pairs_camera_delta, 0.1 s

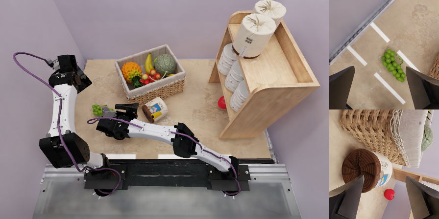R -146 3 909, 6 -58 82, 18 -80 -58, 70. L -419 -93 852, -50 -7 87, 69 -63 35, 84. Camera 945, 0 -48 -88

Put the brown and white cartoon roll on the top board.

R: position x=+3 y=+27 z=+35 rotation rx=+4.3 ry=+16.5 rz=-12.6 grip=-1 | L: position x=+0 y=+0 z=+0 grip=+1
